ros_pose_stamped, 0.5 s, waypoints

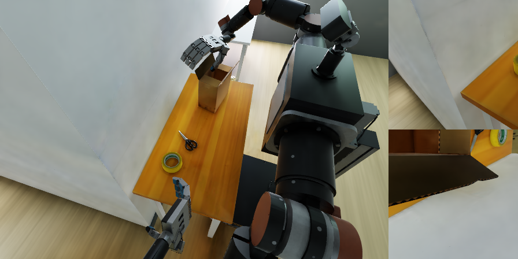R 484 -326 279, 32 25 -91, -72 -56 -41, 140, tips -103 -34 149, -164 -201 127, -133 -217 127, -104 -235 124. L 390 473 164, 94 -1 -34, -1 -100 2, 144, tips -104 36 147, -157 205 127, -127 221 127, -94 233 127. Camera 194 601 942, 22 -57 -79, -93 -36 0
right_pose: {position: {x: 0.4837, y: -0.3264, z: 0.2794}, orientation: {x: -0.879, y: 0.429, z: -0.089, w: 0.188}}
right_gripper: {position: 0.1400}
right_thumb: {thumb_x: -0.1026, thumb_y: -0.0344, thumb_z: 0.1494}
right_index: {index_x: -0.1644, index_y: -0.2012, index_z: 0.1266}
right_middle: {middle_x: -0.1330, middle_y: -0.2166, middle_z: 0.1266}
right_ring: {ring_x: -0.1043, ring_y: -0.2354, ring_z: 0.1240}
left_pose: {position: {x: 0.3896, y: 0.4734, z: 0.1638}, orientation: {x: 0.818, y: 0.001, z: 0.575, w: 0.009}}
left_gripper: {position: 0.1439}
left_thumb: {thumb_x: -0.1044, thumb_y: 0.0355, thumb_z: 0.1472}
left_index: {index_x: -0.1571, index_y: 0.2049, index_z: 0.1271}
left_middle: {middle_x: -0.1266, middle_y: 0.2212, middle_z: 0.1265}
left_ring: {ring_x: -0.0939, ring_y: 0.2332, ring_z: 0.1274}

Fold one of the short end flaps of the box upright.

right_pose: {position: {x: 0.4685, y: -0.3158, z: 0.2579}, orientation: {x: -0.879, y: 0.432, z: -0.076, w: 0.188}}
right_gripper: {position: 0.1420}
right_thumb: {thumb_x: -0.1019, thumb_y: -0.0342, thumb_z: 0.1494}
right_middle: {middle_x: -0.1328, middle_y: -0.2163, middle_z: 0.1269}
right_ring: {ring_x: -0.1038, ring_y: -0.2347, ring_z: 0.1244}
left_gripper: {position: 0.1438}
left_index: {index_x: -0.1572, index_y: 0.2050, index_z: 0.1270}
left_middle: {middle_x: -0.1268, middle_y: 0.2215, middle_z: 0.1263}
left_ring: {ring_x: -0.0941, ring_y: 0.2336, ring_z: 0.1272}
